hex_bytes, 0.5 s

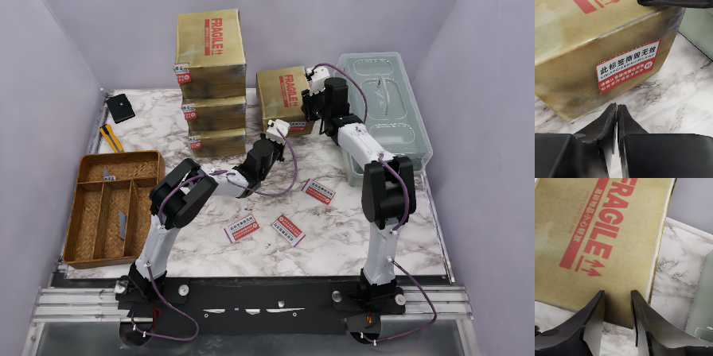R 134 837 695, -37 43 82, 90 -5 43, 25. L 53 895 607, 43 13 89, 90 1 -43, 0. Camera 982, 1 89 46, 100 -1 0

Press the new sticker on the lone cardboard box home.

8258007E0803814802AFE80D8007FF800800800FFF
